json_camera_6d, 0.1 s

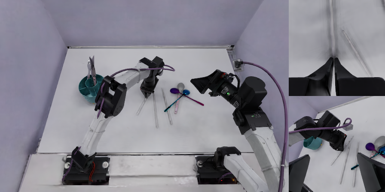R 231 -62 692, -53 -65 55, 72 0 69, 90. L 17 -4 972, 5 41 91, 91 37 -22, 5. Camera 857, 0 -50 -87
{"right": {"position": [0.231, -0.062, 0.692], "rotation": [0.445, -0.763, -0.468, 0.724, 0.000, 0.689], "gripper": 0.090}, "left": {"position": [0.017, -0.004, 0.972], "rotation": [0.422, -0.833, 0.356, 0.905, 0.366, -0.217], "gripper": 0.005}}

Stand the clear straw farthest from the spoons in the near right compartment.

{"right": {"position": [0.231, -0.062, 0.691], "rotation": [0.444, -0.763, -0.469, 0.725, -0.002, 0.689], "gripper": 0.090}, "left": {"position": [0.011, -0.004, 0.970], "rotation": [0.418, -0.831, 0.367, 0.908, 0.366, -0.203], "gripper": 0.000}}
